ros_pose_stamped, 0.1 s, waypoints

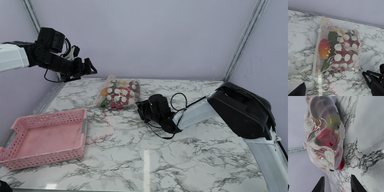R 433 21 60, 75 56 -35, -27 -22 -94, 36. L 457 254 231, 62 -37 -69, -10 -91 40, 94. Camera -89 2 574, 76 -1 -65, 0 -100 2
right_pose: {position: {x: 0.4330, y: 0.0215, z: 0.0600}, orientation: {x: -0.736, y: 0.362, z: -0.258, w: 0.510}}
right_gripper: {position: 0.0359}
left_pose: {position: {x: 0.4568, y: 0.2544, z: 0.2311}, orientation: {x: 0.918, y: 0.021, z: 0.335, w: 0.211}}
left_gripper: {position: 0.0940}

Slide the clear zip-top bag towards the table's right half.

right_pose: {position: {x: 0.4489, y: 0.0334, z: 0.0570}, orientation: {x: -0.736, y: 0.363, z: -0.255, w: 0.511}}
right_gripper: {position: 0.0350}
left_pose: {position: {x: 0.4568, y: 0.2543, z: 0.2312}, orientation: {x: 0.918, y: 0.021, z: 0.335, w: 0.211}}
